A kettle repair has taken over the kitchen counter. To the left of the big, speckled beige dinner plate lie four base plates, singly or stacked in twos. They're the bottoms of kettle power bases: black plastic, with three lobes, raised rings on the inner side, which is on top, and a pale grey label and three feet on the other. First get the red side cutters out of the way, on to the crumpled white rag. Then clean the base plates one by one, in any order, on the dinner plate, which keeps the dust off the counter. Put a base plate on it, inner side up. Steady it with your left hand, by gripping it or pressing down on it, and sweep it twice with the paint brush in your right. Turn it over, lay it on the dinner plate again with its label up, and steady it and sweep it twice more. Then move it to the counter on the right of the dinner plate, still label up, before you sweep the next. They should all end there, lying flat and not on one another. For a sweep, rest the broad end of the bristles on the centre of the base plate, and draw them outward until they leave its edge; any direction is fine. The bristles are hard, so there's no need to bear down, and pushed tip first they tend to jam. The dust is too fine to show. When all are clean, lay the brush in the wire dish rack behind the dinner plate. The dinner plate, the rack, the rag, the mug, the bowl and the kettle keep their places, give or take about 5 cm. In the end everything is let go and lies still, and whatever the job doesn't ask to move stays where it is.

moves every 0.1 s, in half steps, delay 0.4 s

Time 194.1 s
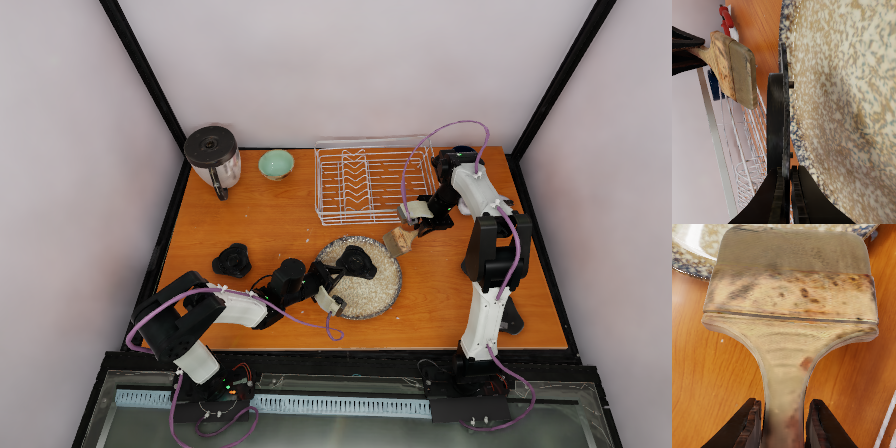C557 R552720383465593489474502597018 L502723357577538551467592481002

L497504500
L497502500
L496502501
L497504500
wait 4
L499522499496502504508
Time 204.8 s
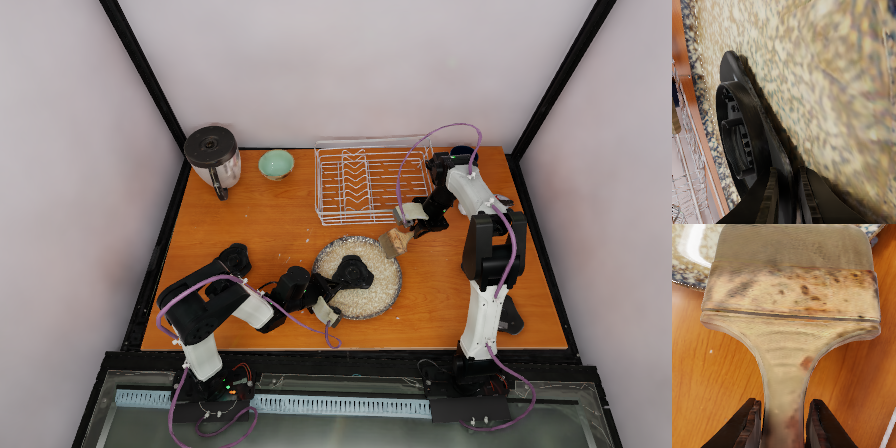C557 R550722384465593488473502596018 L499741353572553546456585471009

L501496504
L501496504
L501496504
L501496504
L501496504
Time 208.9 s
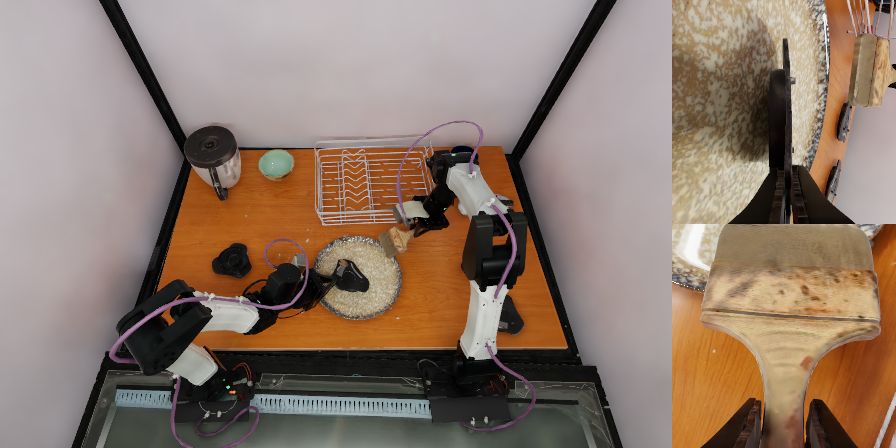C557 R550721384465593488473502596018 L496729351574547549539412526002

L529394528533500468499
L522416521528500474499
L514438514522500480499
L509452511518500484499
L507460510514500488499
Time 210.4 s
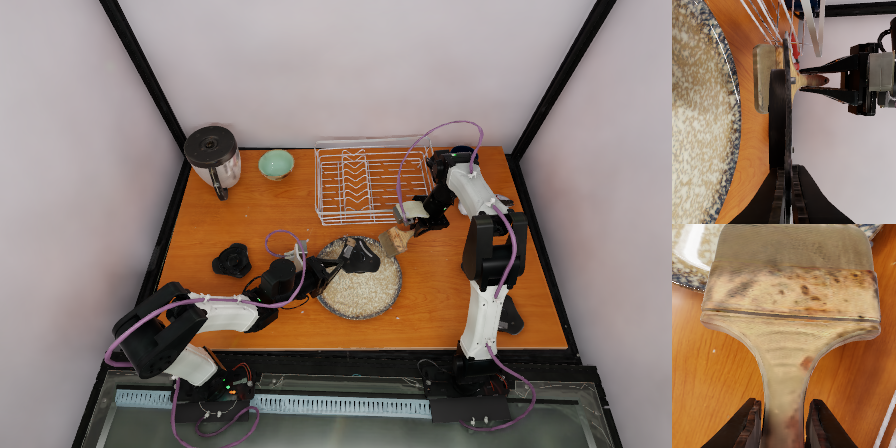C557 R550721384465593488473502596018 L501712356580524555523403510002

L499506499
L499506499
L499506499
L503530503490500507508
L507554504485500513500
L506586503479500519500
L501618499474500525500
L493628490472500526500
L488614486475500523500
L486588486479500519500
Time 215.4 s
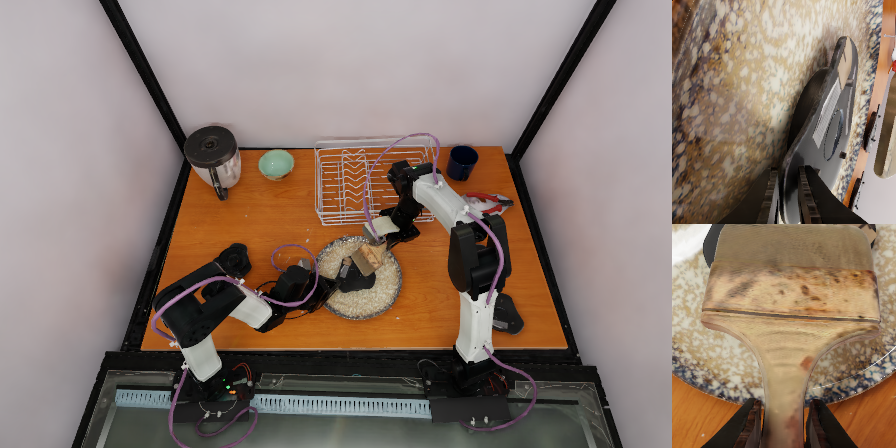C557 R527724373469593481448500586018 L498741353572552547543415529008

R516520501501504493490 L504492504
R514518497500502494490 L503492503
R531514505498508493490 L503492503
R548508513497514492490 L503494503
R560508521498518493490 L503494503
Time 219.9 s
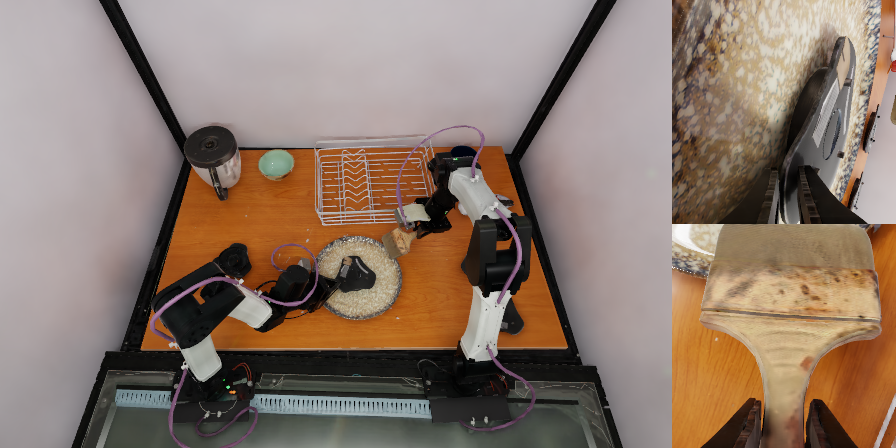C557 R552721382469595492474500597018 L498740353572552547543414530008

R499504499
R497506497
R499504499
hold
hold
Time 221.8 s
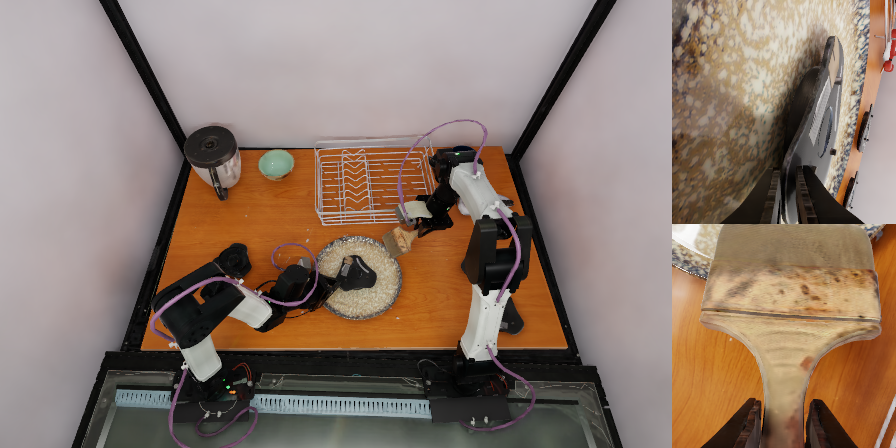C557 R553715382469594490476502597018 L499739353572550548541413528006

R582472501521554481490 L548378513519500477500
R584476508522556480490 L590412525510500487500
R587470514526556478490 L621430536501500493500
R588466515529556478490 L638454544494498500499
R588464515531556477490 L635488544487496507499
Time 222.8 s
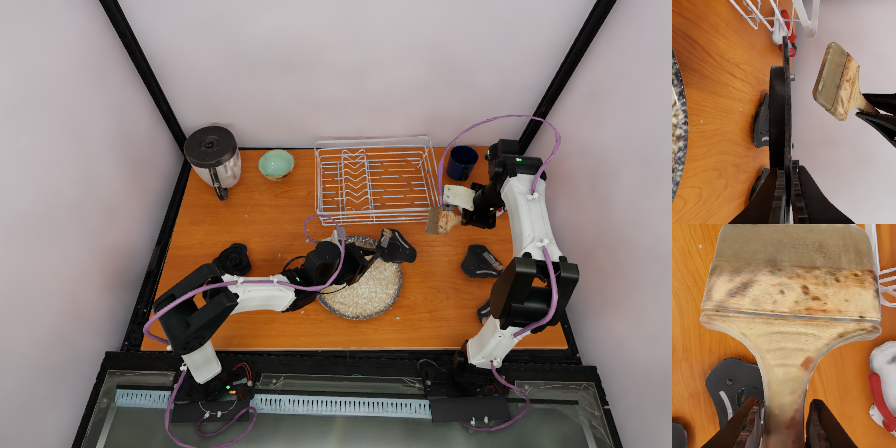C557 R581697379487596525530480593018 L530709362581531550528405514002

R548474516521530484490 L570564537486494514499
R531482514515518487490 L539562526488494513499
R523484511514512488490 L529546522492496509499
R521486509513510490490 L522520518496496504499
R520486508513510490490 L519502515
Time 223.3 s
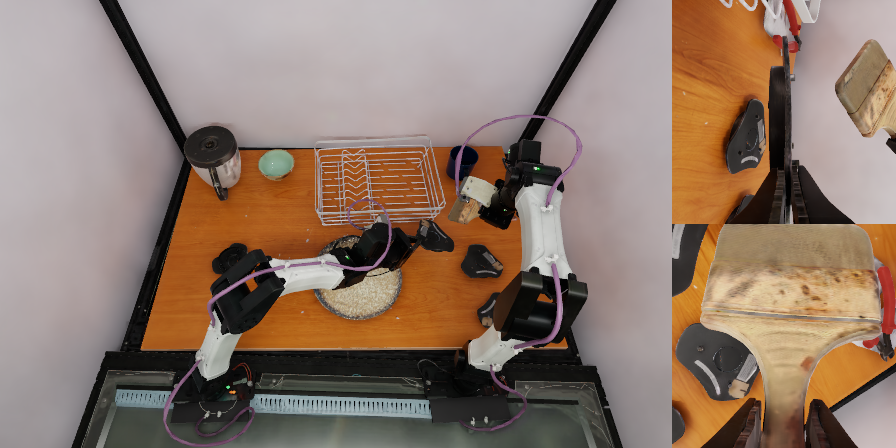C557 R592693380502593537552468579018 L554714371579540548534408521002

R517484508511508491490 L513490512
R513484507510506493490 L507488510
R509490505507502496490 L506488508
R504498504 L506490508
R501504501 L506490508
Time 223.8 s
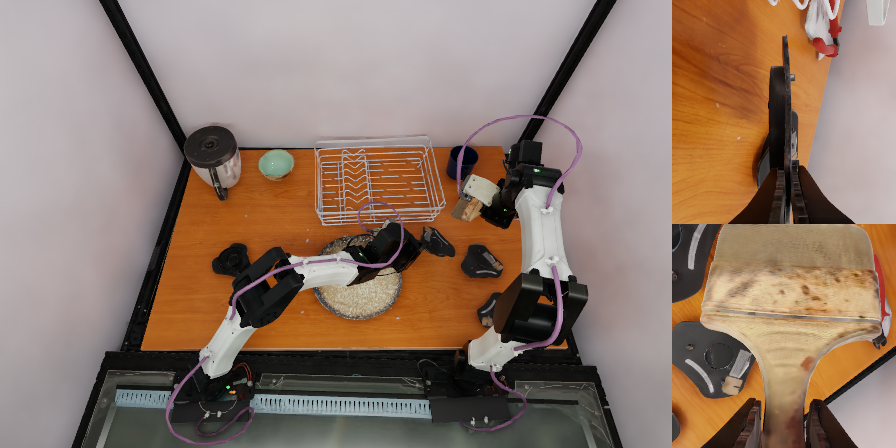C557 R594693381506592539554464576018 L557722373576546546539411524002

L506488508
R499504499 L504490507
R499504499 L503492503
R499504499 L501496501
R499504499
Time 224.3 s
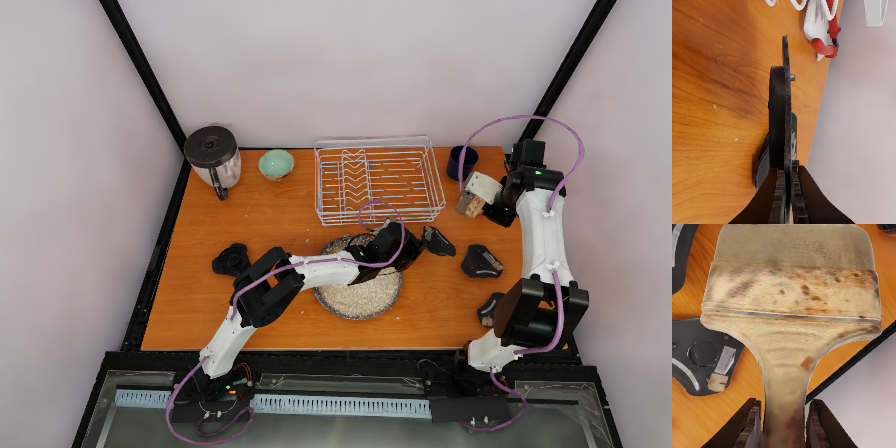C557 R595691382509590543554460574018 L557722373576546547539411524002

hold
hold
hold
L501526499497500503508
L500556497495500509500
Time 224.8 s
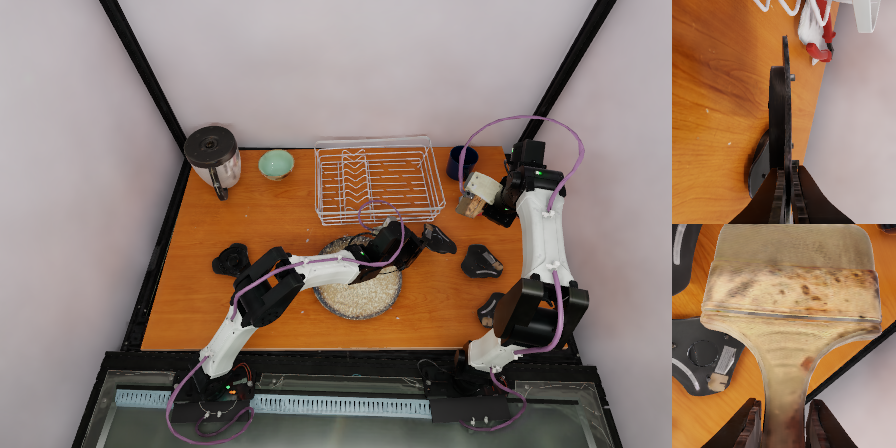C557 R595691382509590543554460574018 L558721374575545548538411525002

L499570496492500511500
L497574494492500511500
L494560494489500517500
L493548493486502523500
L486562489479502533514
L477580483475502540509
L470584479475502540509
L470576479478502537500
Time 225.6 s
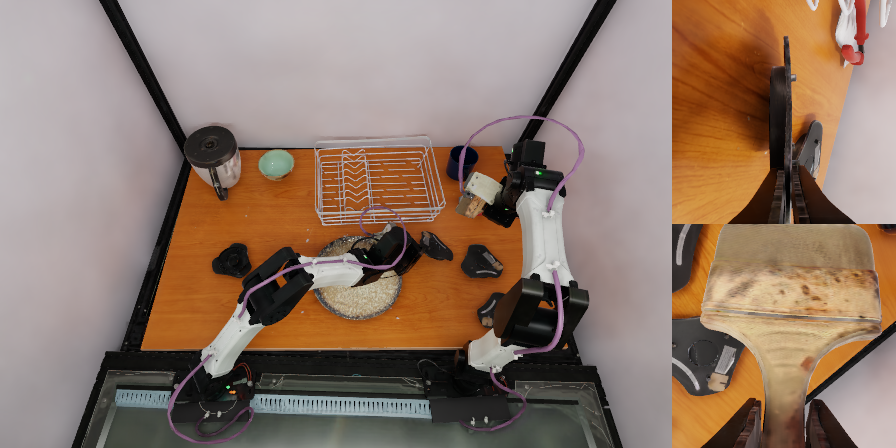C557 R595691382509590543554460574018 L559730375573551546542414528002

L471560481481502531505
L477546483484502526500
L480534486488502519500
L481528488490502516500
L476512482492502511500
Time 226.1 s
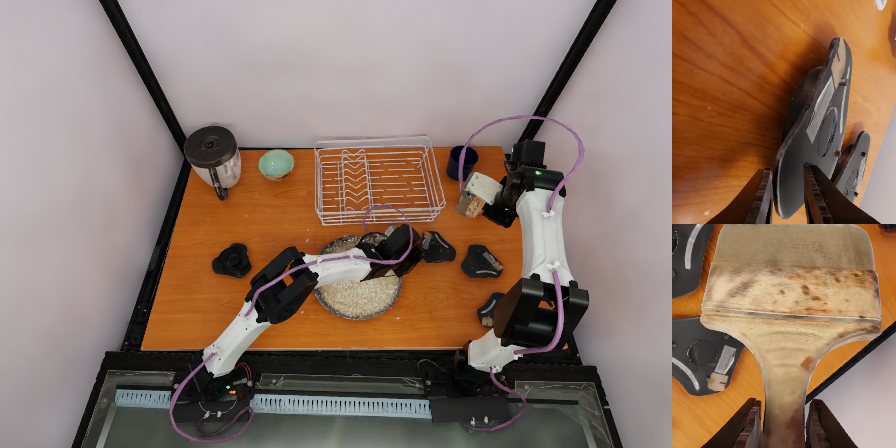C557 R595691382509590543554460574018 L557739373563567540556426537015

L471496481495502509500
L468482478496502507500
L463468475496502507500
L466464478497502506500
L473462482
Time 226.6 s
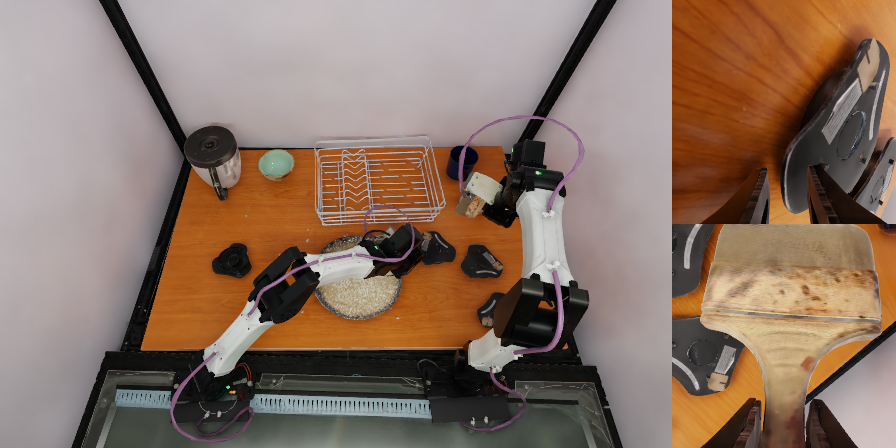C557 R595691382509590543554460574018 L555742372559572537560430540017

L478470485
L478482485
L478488485
L484484488
L493482493
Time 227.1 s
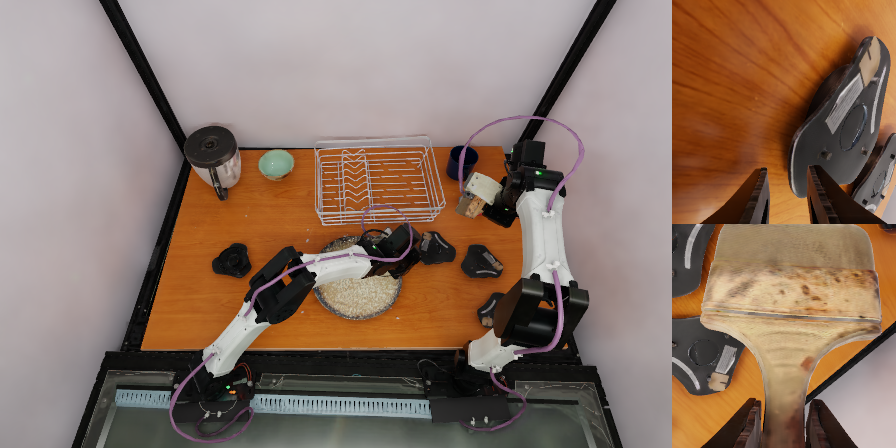C557 R595691382509590542554460574018 L553739371558573537561431540017

L497488497
hold
L499510496
L497512497
L500508497
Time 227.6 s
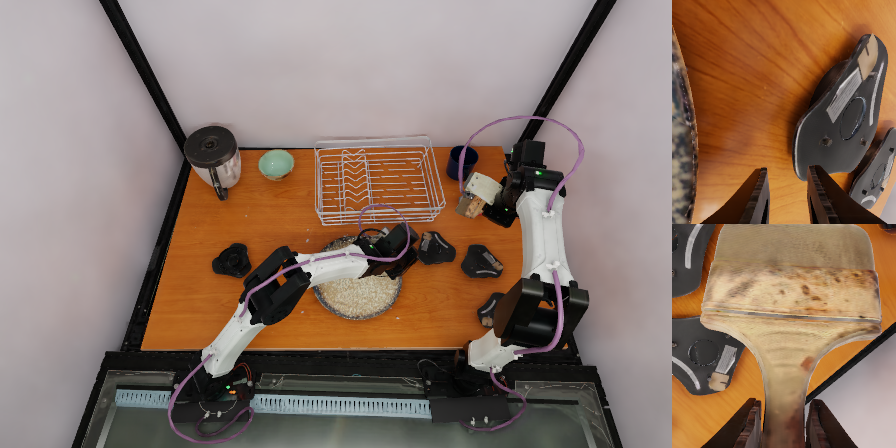C557 R595691382509590542554460574018 L551737370557573536561432540017

L501506499
L503504500
L503504500
L503504500
L503504500
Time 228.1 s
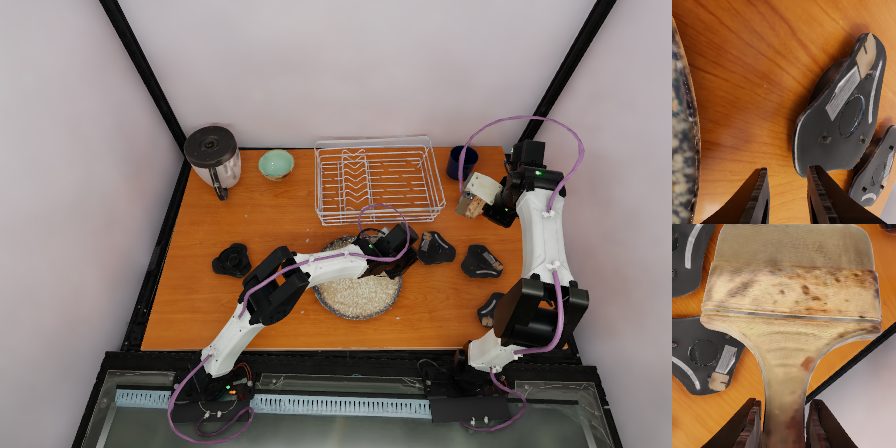C557 R595691382509590542554460574018 L550737369557574536562433540017

L503504500
L500458500
L499414499
L476380499499500501500
L459346505500500500500
L418366510501502504500
L388404512500504511500
L356454520496504518506
L336500517491504527506
L338520510489506528511
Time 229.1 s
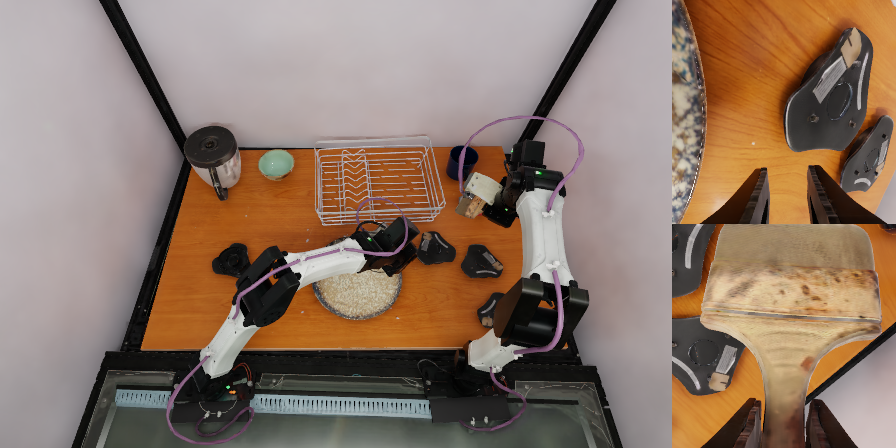C557 R595691382509590542554460574018 L546724367555577533565436540017

L346514504491508527508
L352502501492510526512
L353494503493512524508
L350496503493512524512
L346502499492512526508
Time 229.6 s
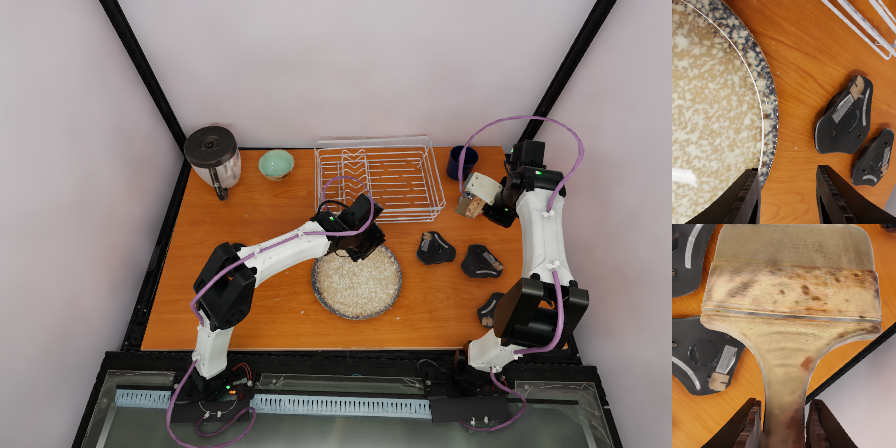C557 R595691382509590542554460574018 L518719371545584531573446542030

L346506496489512526506
L347508494489512526500
L349506493489512526500
L348508490489512526500
L350506489488512527500
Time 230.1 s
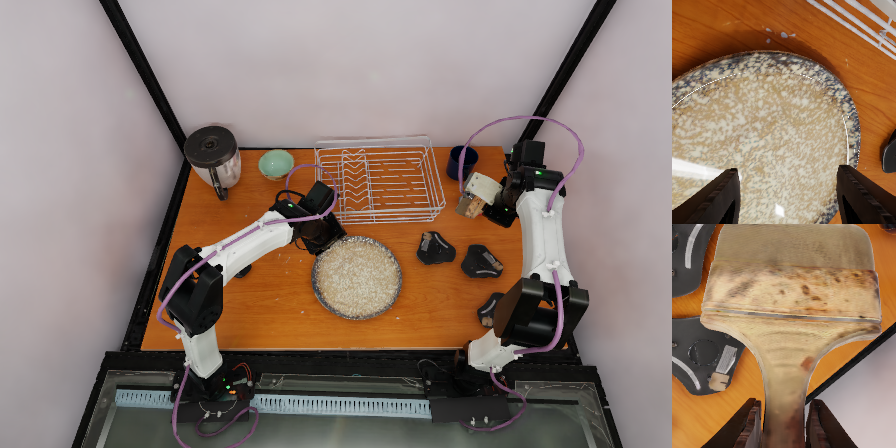C557 R595691382509590542554460574018 L490717374534590527581457540045

L350508489488512527500
L348514487488512527500
L347518489488512527500
L348532487488512527500
L351544490489512528500
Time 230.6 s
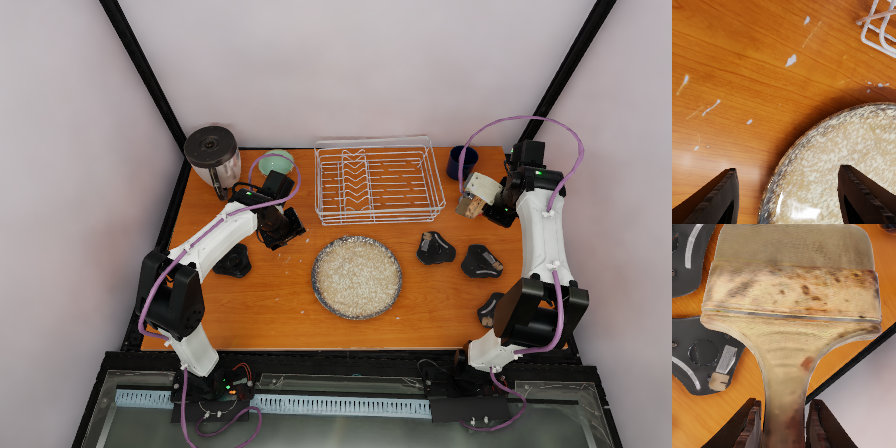C557 R595691382509590542554460574018 L462717376522595522587470539045

L370554488489512526500
L385558489491512524500
L415550496493510519500
L435544501495508514500
L459534505496506510500
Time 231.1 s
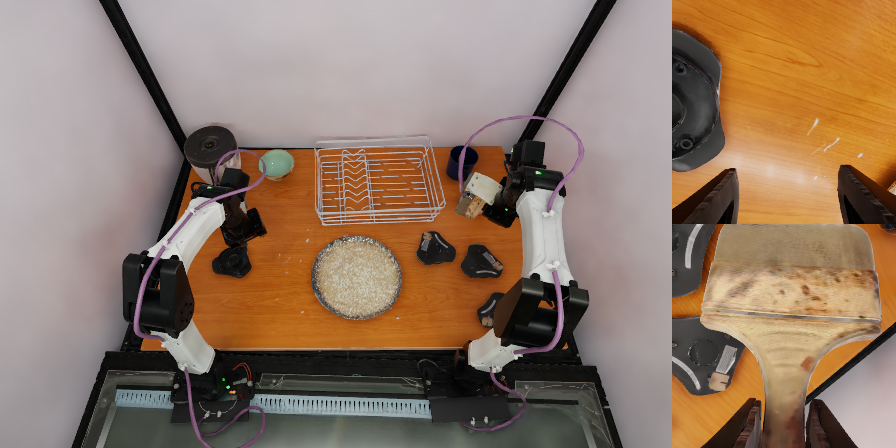C557 R595691382509590542554460574018 L435721376511598517592484536045

L473530502495502509500
L482528499494500506500
L483526497493498504500
L484526496493498504500
L484524496493496504500
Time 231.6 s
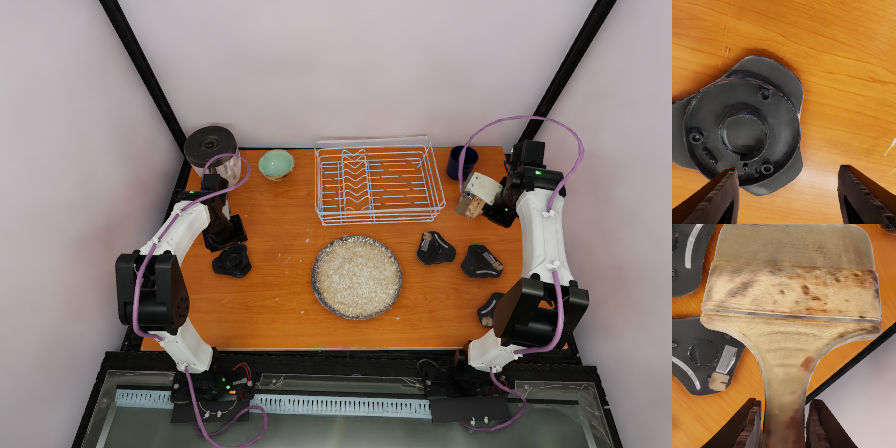C557 R595691382509590542554460574018 L425725376505599516594490531045

L487522496493496504500
L490514496
L494504500
hold
hold
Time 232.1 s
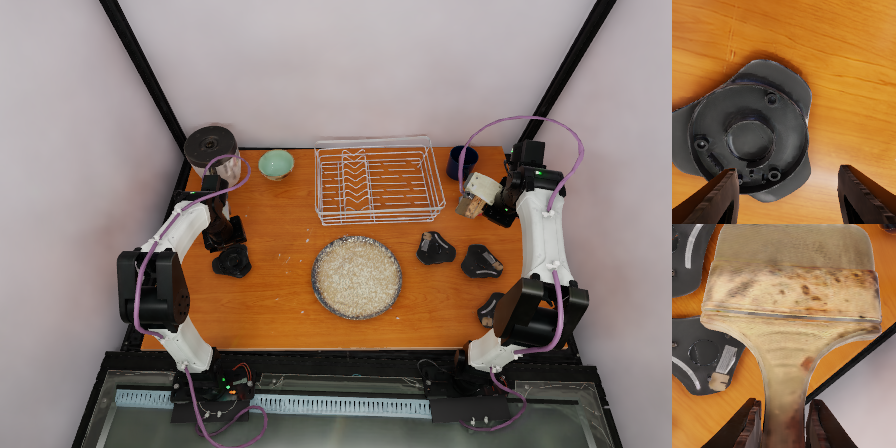C557 R595691382509590542554460574018 L423728375504599514595492531046

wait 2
L510522498493500499500
L518540498487500499500
L524552498483500500500
L525546500484500499500
L521532504490500499500
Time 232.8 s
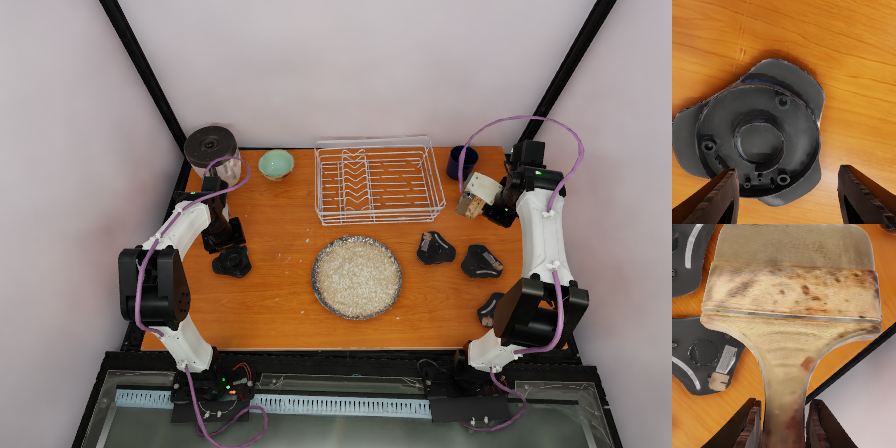C557 R595691382509590542554460574018 L422729375503599513595494532046

L516520507494500500500
L512514511497500500500
L512504514
L512502514500500500500
L510502515
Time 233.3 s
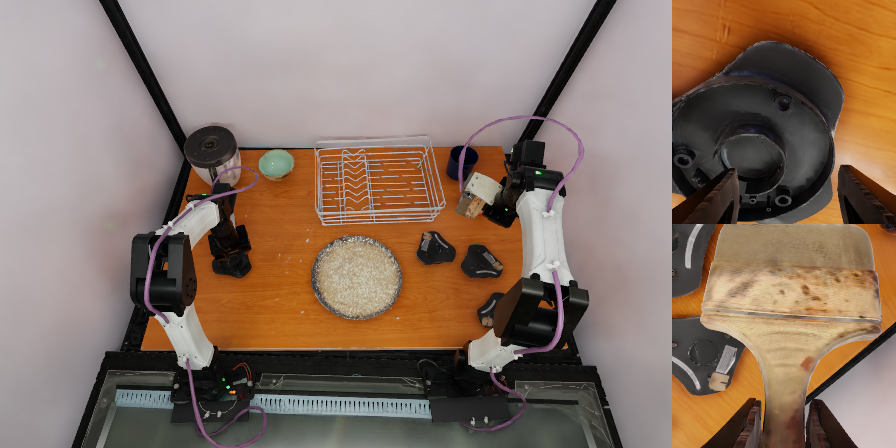C557 R595691382509590542554460574018 L424739373502600500594498533046

L510504515500500500500
L512510514499502499500
L512512514
L510512510
L510512507
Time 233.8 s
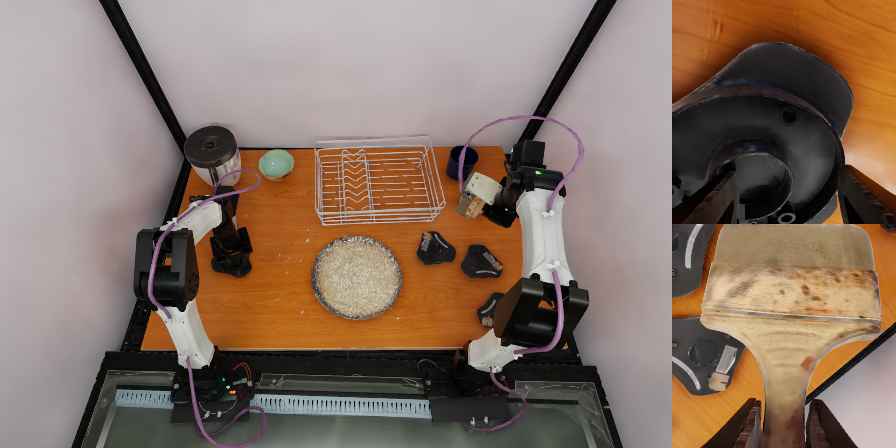C557 R595691382509590542554460574018 L424742373502600498594499534046

L510510507
L510512507
L510510507
L509510505
L509510503
L509510503
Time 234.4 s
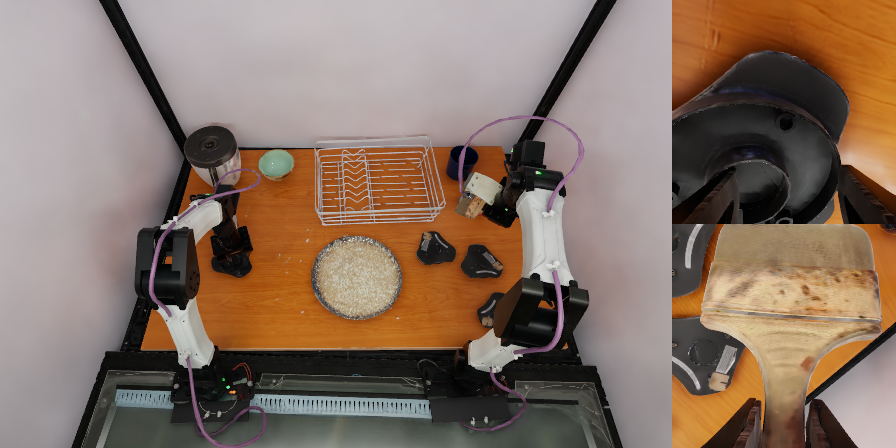C557 R595691382509590542554460574018 L424742374502600498594499534046

L509510503
L509510503
L509510503
L509510503
L509510503
L509510503
L509510503
L509510503
L507478504507500498500
L506444506518500498500
L496414507527500498500
L486386506535500498500
L487398504531502499500
L491432497520502500500
L496472490
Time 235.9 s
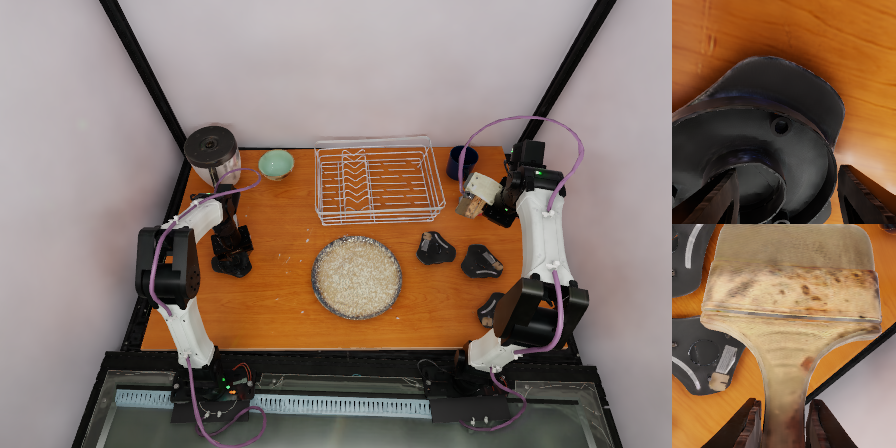C557 R595691382509590542554460574018 L424740374502600500594498533046

L498492487
L498492487
L498490487
L498490490
L498486493
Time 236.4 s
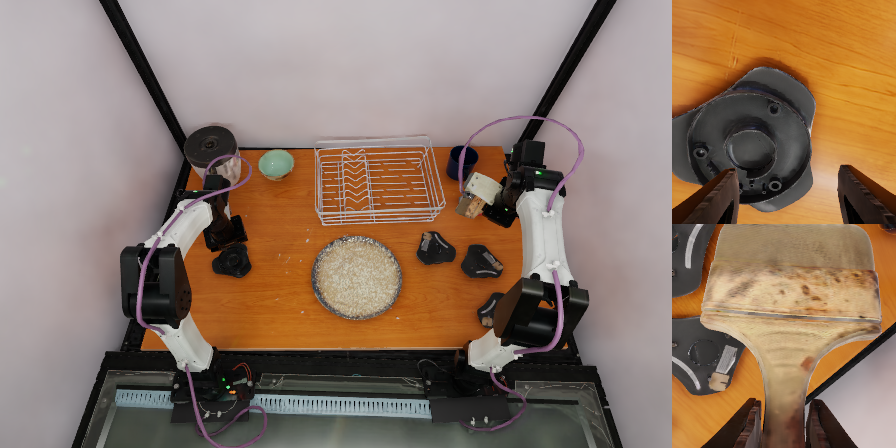C557 R595691382509590542554460574018 L423728377503599514594493533046

L499486496
L500490497
L500496497
hold
hold
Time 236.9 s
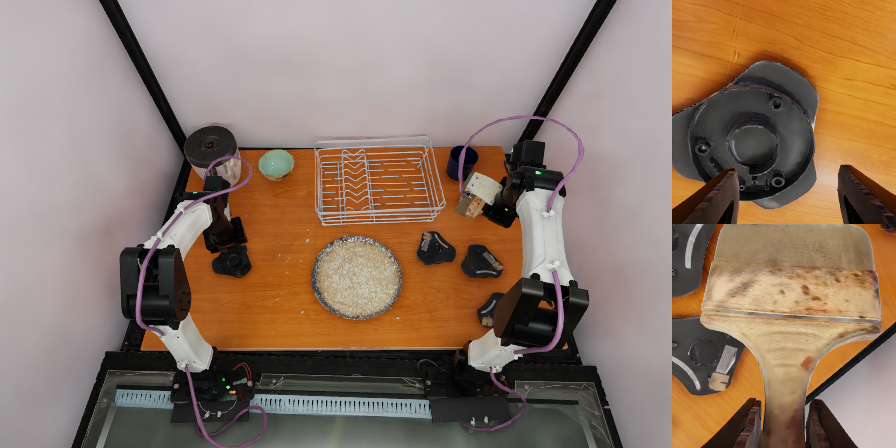C557 R595691382509590542554460574018 L423728376503599514594493532046

hold
hold
hold
L508526497490500499500
L514548497483500500500
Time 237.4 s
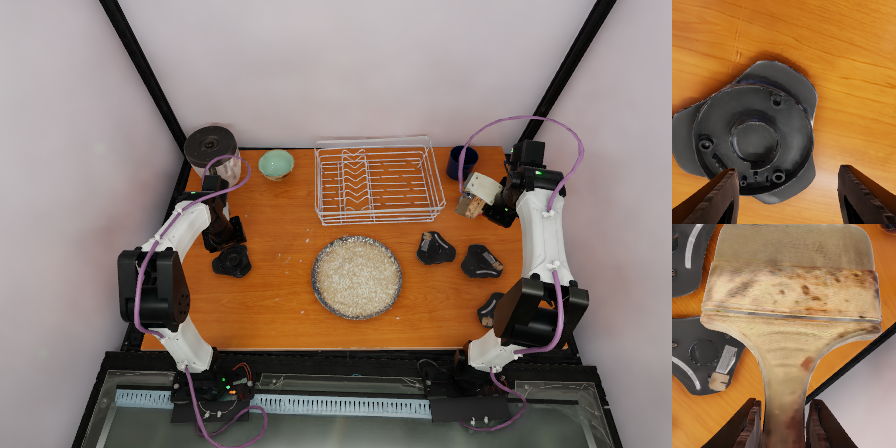C557 R595691382509590542554460574018 L423727376503599515594493532046

L518562495479500499500
L521570495476500499500
L517548500484498499500
L516536504489498500500
L513528507492498500500
L511532508490498499500
L510528510492498500500
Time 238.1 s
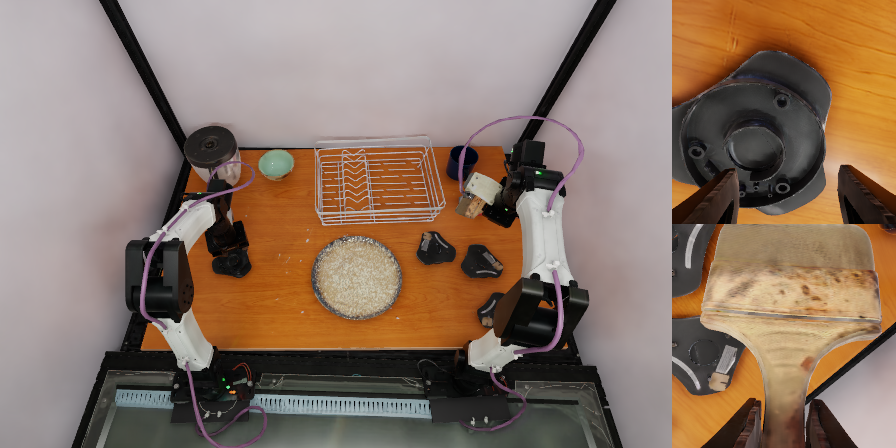C557 R595691382509590542554460574018 L424735374502600505595496532046

L512524511493498499500
L512520514
L510520515494498500500
L510524515
L512522517494500500500
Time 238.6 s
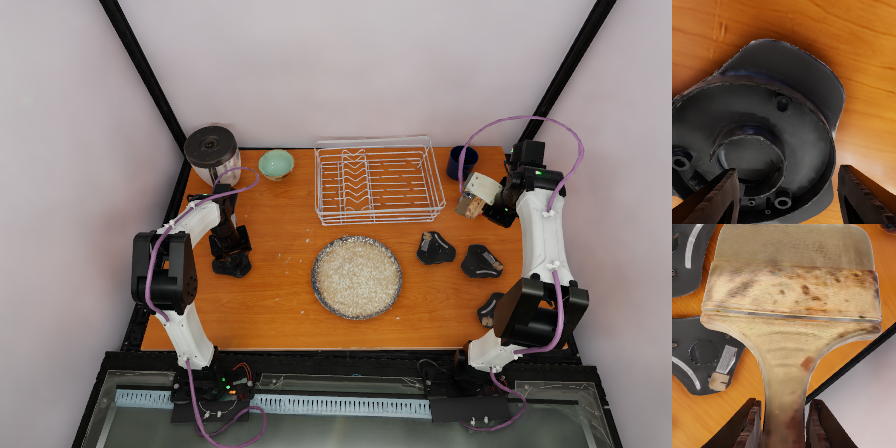C557 R595691382509590542554460574018 L424739373502600499594498533046

L510516515
L512512517
L510512515
L512512514
L512512514
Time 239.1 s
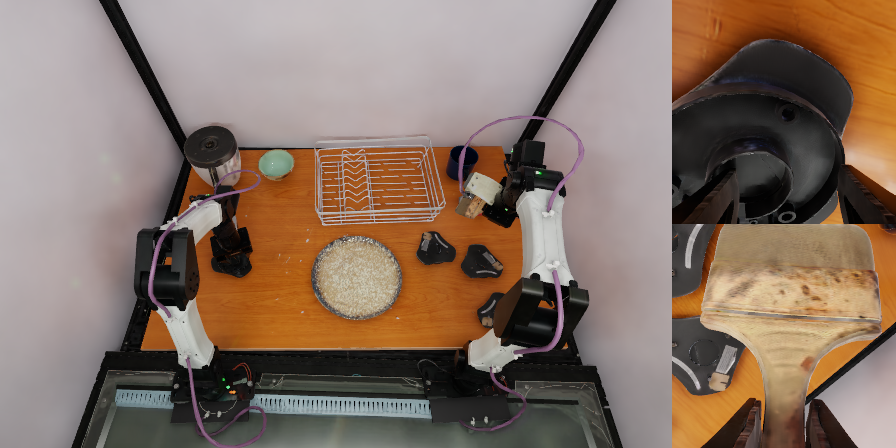C557 R595691382509590542554460574018 L424742373502600497594499533046

L509512511
L506510506
L501508501
hold
hold
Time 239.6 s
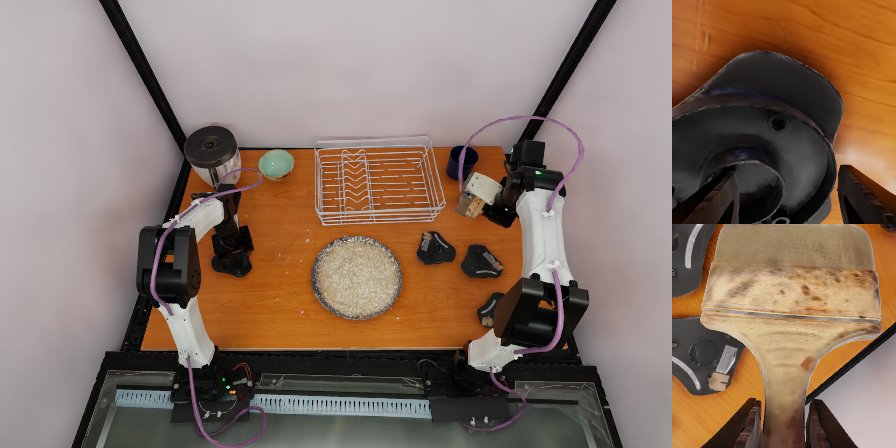C557 R595691382509590542554460574018 L425742374502600496595499533046

L500502503501498499460
L500502500500498500460
L499502499500500500470
L499502499500500500472
L499502499500500500472
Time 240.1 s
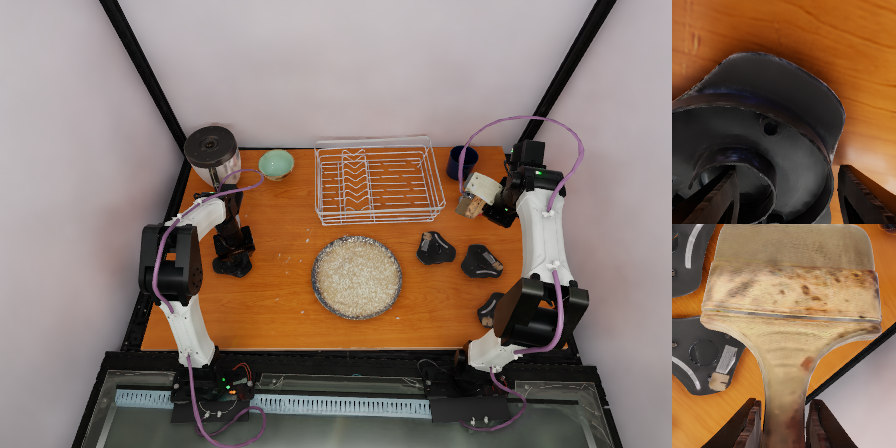C557 R595691382509590542554460574018 L425743374502600495594500533030

L499502499500500500472
L499458499
L500416500
L525388488499510499490
L548370474499520499490
L587390439494536497490
L612410416491548497490
L624432406490556496490
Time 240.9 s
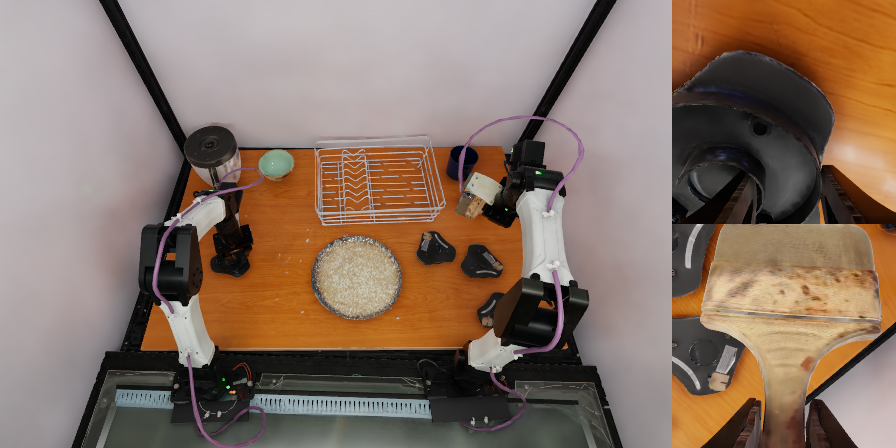C557 R595691382509590542554460574018 L425738376502600495594500533029

L624450406487558496490
L620460404487556496490
L617466404487556496490
L617466407487554493490
L620466410487554493490
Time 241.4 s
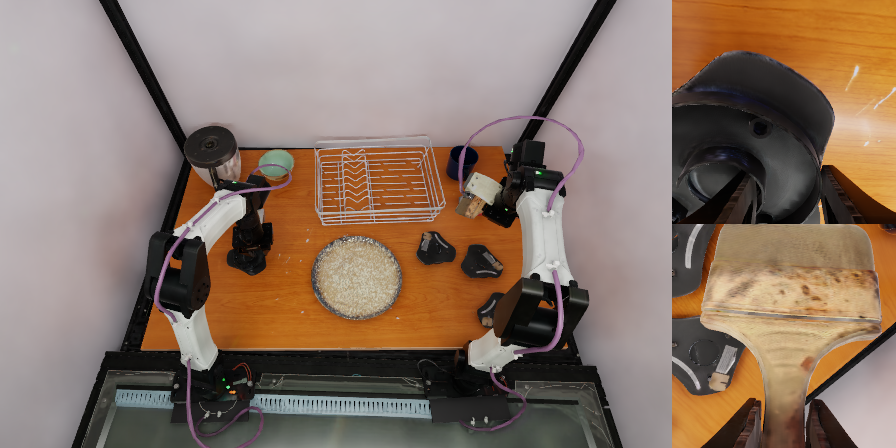C557 R595691382509590542554460574018 L447728366500600491600500505029

L620466416487554493490
L623474418486556495490
L620482416483556497490
L616486414483556497490
L613492414483554497490
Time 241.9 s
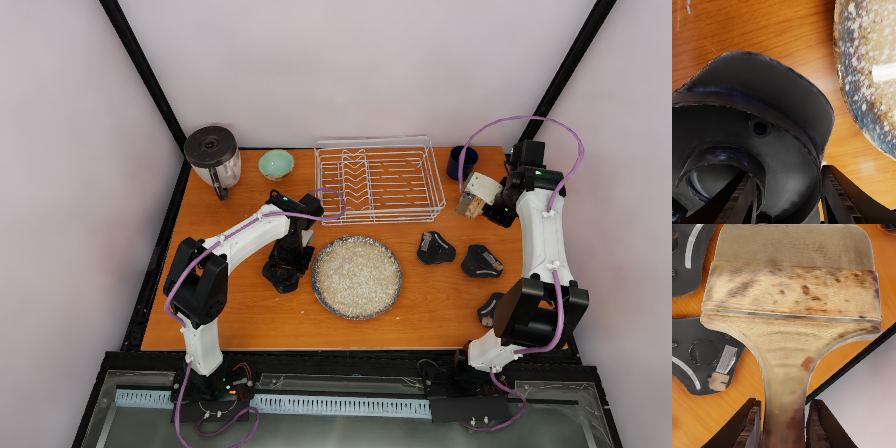C557 R595691382509590542554460574018 L473726350498599486595498469029

L610498414483554497490
L579524432484542499490
L549550450486530500490
L512552470490516502490
L501546493494508497490
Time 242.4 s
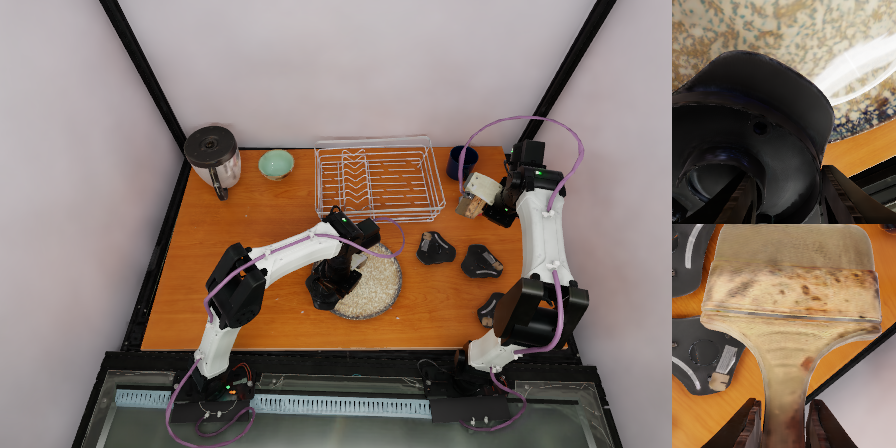C557 R595691382509590542554460574018 L499728336493598481577493437029

L496526496496504496490
L497508497496504496490
L497498497
L497498497
L497498497497502497514
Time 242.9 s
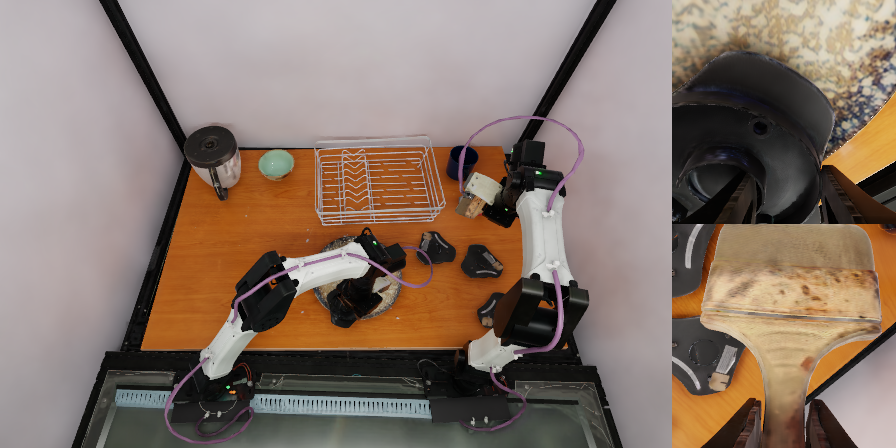C557 R595691382509590542554460574018 L506739329489597478569491428029

L496498496497502497512
L496498496496502499511
L496496493
L496496493
L496496493
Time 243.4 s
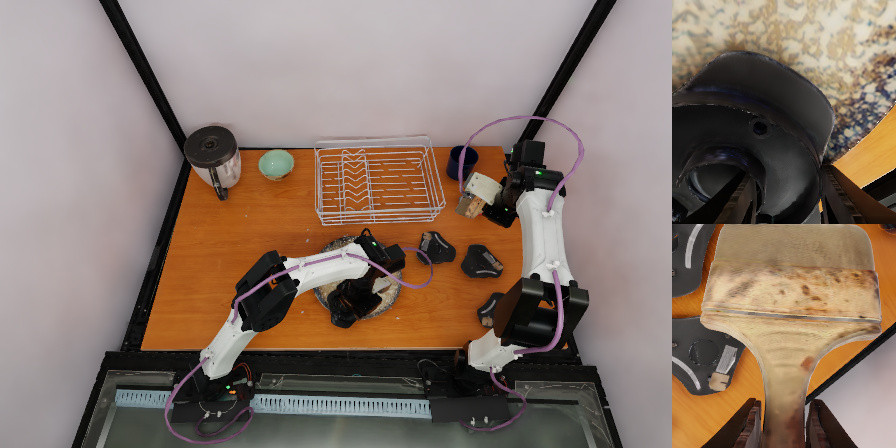C557 R595691382509590542554460574018 L506739330490597478568490427041

L497464494501500493500
L497434494507500484500
L496414493517504483500
L501398499528510480500
L504410499541522484500
